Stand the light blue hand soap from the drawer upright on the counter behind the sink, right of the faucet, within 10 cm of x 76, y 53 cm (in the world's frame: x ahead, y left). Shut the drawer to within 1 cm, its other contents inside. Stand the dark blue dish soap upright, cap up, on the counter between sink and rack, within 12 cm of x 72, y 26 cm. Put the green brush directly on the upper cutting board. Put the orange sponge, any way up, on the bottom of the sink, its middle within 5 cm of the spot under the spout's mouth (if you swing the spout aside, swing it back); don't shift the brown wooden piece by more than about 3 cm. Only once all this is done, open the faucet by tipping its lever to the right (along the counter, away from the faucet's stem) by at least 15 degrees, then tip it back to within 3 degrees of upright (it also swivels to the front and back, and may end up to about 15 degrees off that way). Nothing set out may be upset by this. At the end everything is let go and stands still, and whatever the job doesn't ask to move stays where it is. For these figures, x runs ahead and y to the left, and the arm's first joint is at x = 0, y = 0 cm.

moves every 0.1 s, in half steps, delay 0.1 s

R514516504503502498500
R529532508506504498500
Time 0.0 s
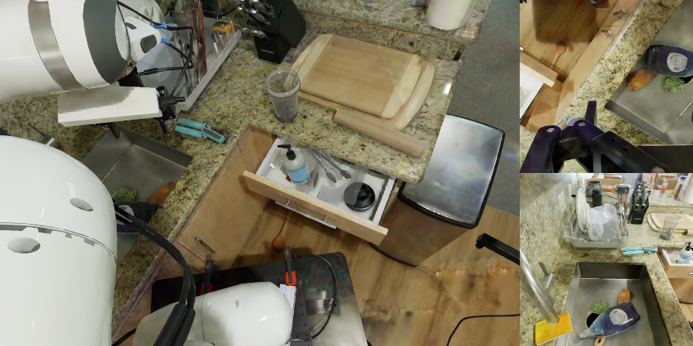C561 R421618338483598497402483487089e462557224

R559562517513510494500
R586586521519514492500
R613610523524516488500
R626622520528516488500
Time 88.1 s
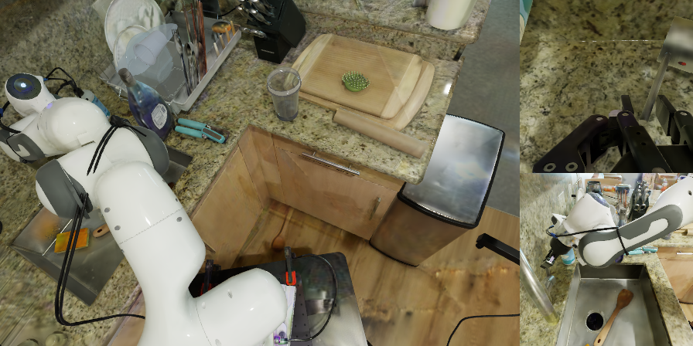C561 R288678408441574532452499413030e412608314

R502496499
R502496499
R497492490
R493486478
R489484470
R487482464
R489482463
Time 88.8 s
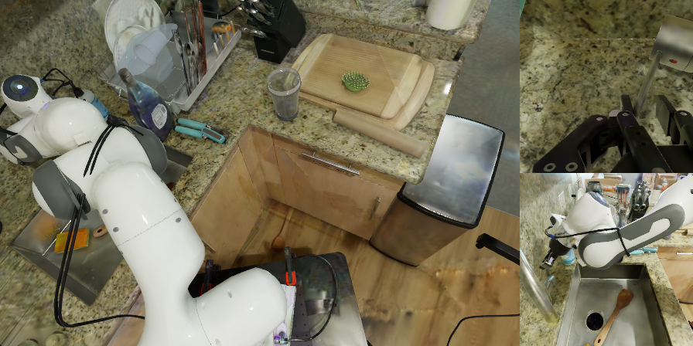C561 R287677406441574532452500412030e412606313

R486486457
R487490462
R490496465
R492502471
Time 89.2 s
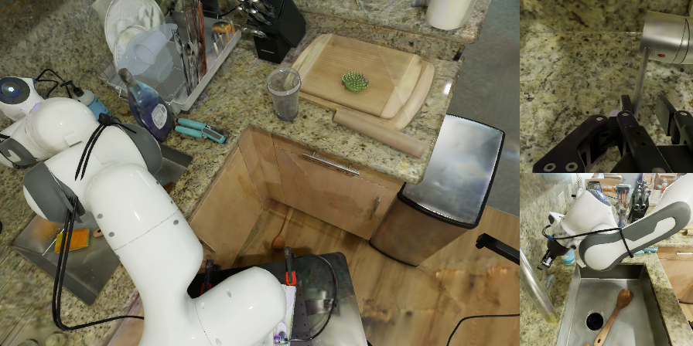C561 R286674403441574533452501412030e412604311

R492506473
R493508475
R490508475
R491508476
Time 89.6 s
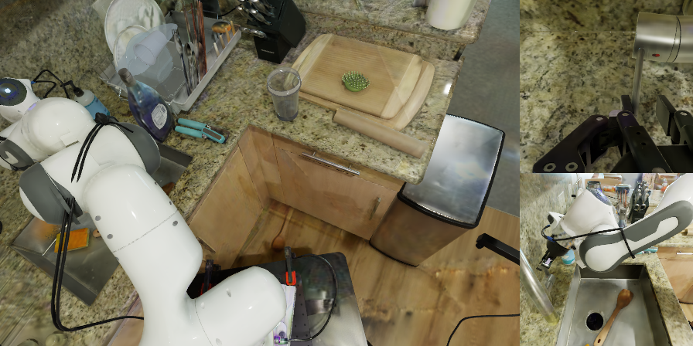C561 R285674402441574533452501412030e412602311

R493508478
R492508481
R493508482
R493508482
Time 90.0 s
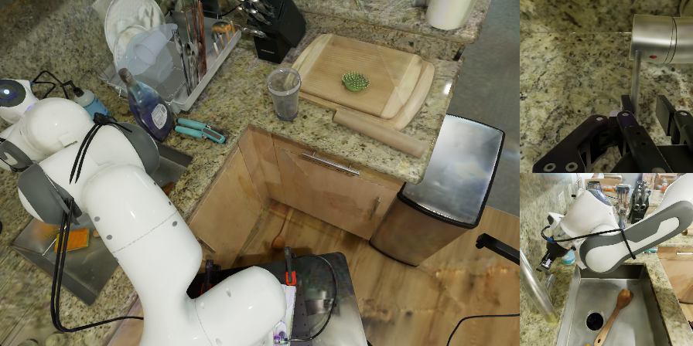C561 R285674401441574533452501412030e411602310

R493506485
R494504487
R494504489
R497502492
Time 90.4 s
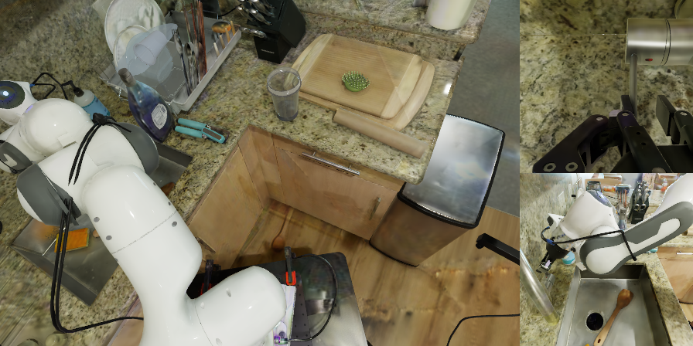C561 R285674399441574533451500413030e411602310

R499502496
hold
hold
hold
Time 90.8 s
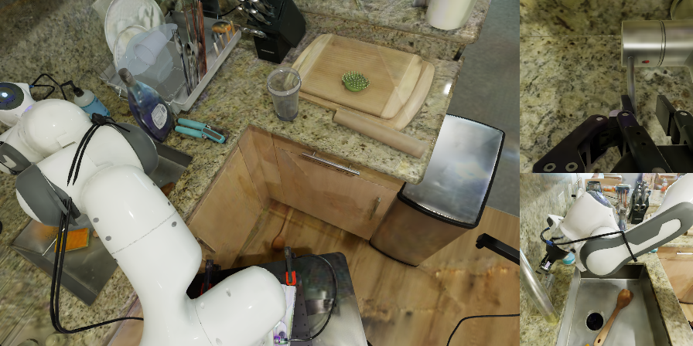C561 R284675399441574532451500413030e411602310

hold
hold
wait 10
R517490496499500498520
R535482493499500498520
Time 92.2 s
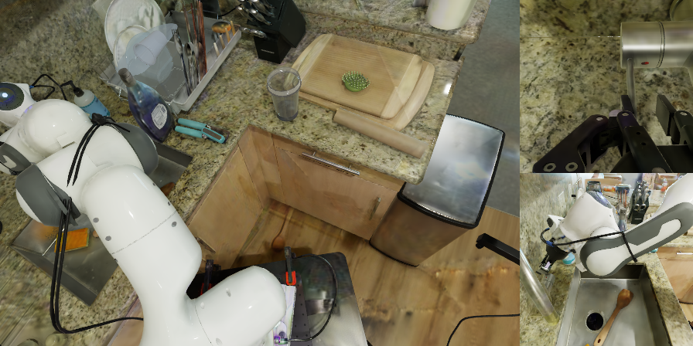C561 R284675399441574532451500413033e412600310

R562474481499500498540
R581468474500500500540
R605466462500500500537
R621466452499500498527
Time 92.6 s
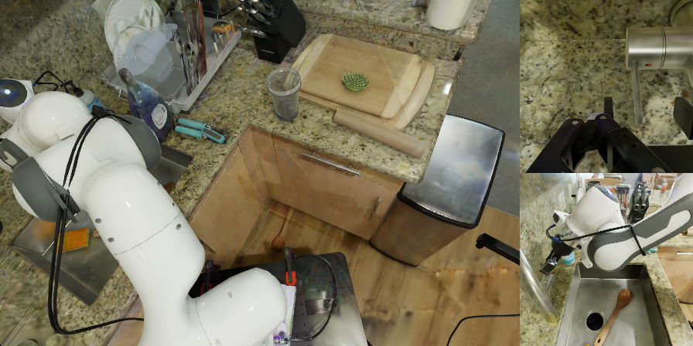C561 R292671398441574533451500413071e418593309

R609472451499500498518
R595478455500498497508
R561486464
R534492475
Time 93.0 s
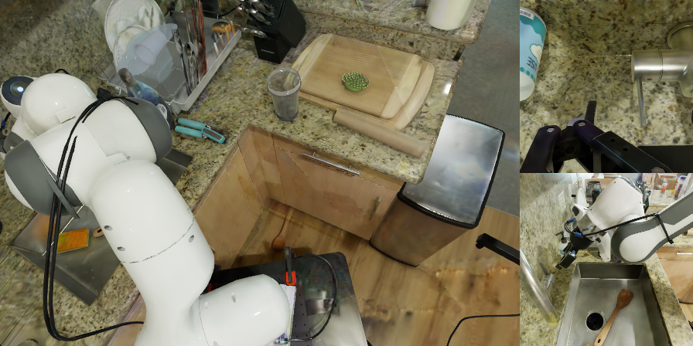C561 R306668393443575533450500414089e426583306

R513494484
R504492492
R499492498
R498490501
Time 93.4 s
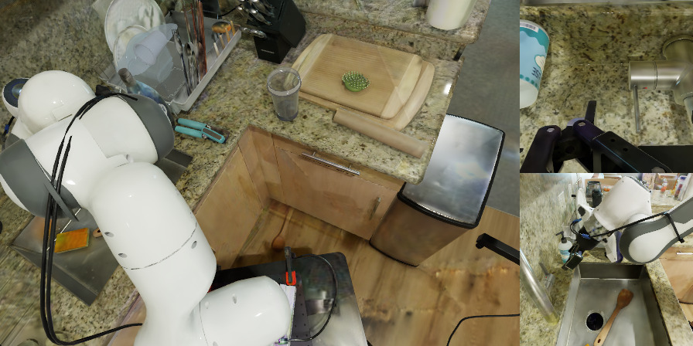C561 R308668390443576533450500413089e428580305

R500490503
R500494503
hold
hold
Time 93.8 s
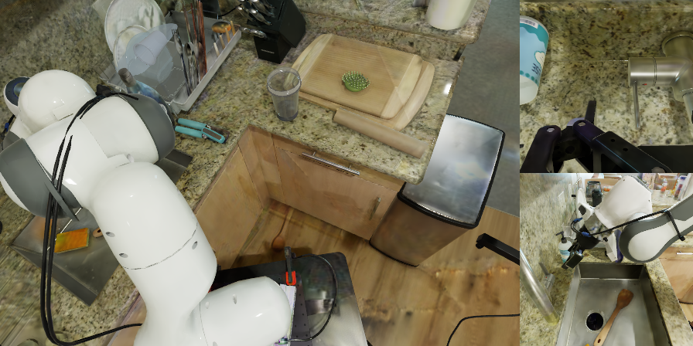C561 R308667391442575533451500413089e429580305

hold
hold
hold
hold
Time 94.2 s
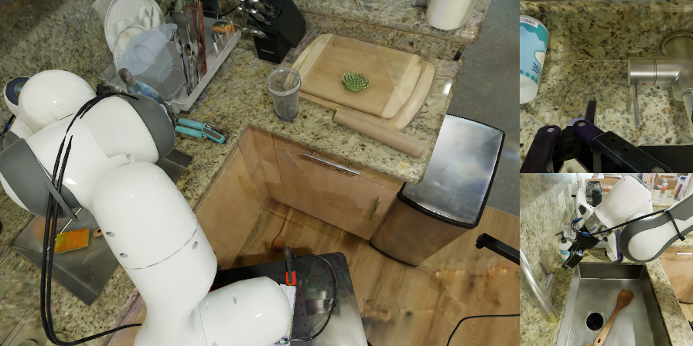C561 R308667391442575533451500413089e429580305

hold
hold
hold
hold
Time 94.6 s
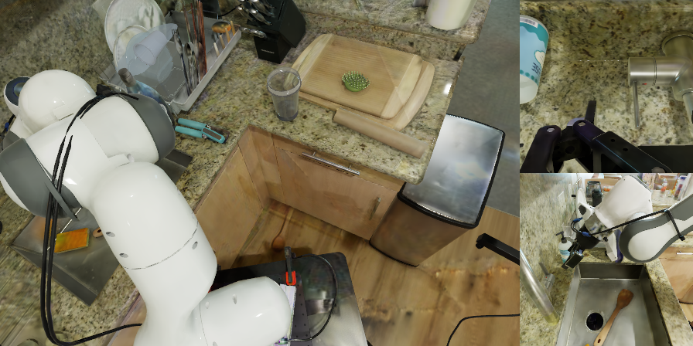C561 R308667391442575533451500413089e429580305

hold
hold
hold
hold
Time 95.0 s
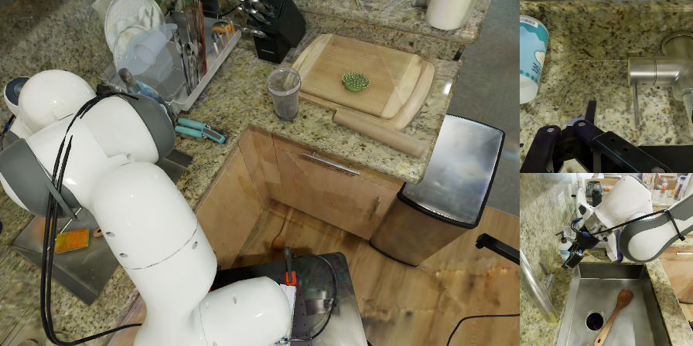C561 R308667391442575533451500413089e429580305

done
